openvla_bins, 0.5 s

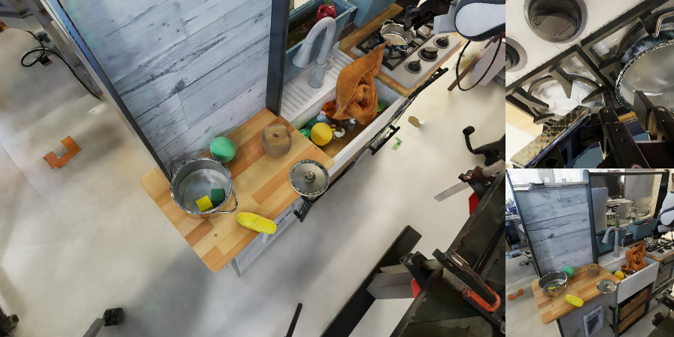R 474 -423 813, -6 1 100, -99 13 -6, 28. Camera 616, 0 -45 -90

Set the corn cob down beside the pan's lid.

70 184 83 124 115 96 157
